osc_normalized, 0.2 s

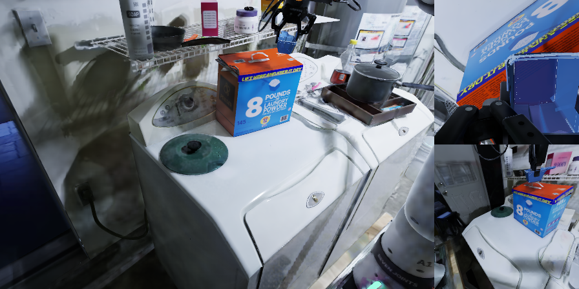R 589 -207 347, 13 2 -99, 69 72 11, 59. Camera 6 527 563, 65 -49 -58, -60 -80 2

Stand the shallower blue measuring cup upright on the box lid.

[0.077, -0.091, -0.005, -0.004, -0.004, -0.005, 0.59]
